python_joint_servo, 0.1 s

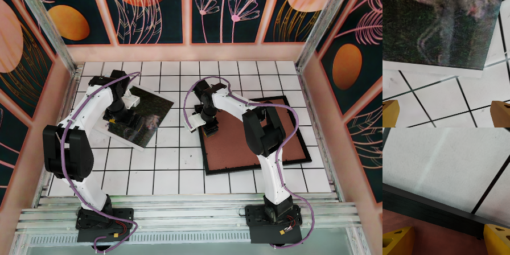R joints 32 126 97 -56 -9 -90, 364 -62 26, -1 17 -99, 86 50 8, 60. L joints -11 101 84 -70 0 11, 327 243 124, 5 -1 -100, -37 -93 -1, 78. Camera -165 1 948, 50 -1 -87, -2 -100 0
right.servo_j([0.561, 2.199, 1.689, -0.980, -0.156, -1.575])
right.gripper.move(0.060)
left.servo_j([-0.183, 1.757, 1.470, -1.229, 0.007, 0.190])
left.gripper.move(0.078)

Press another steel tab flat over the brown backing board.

right.servo_j([0.562, 2.209, 1.684, -0.983, -0.146, -1.524])
left.gripper.move(0.080)
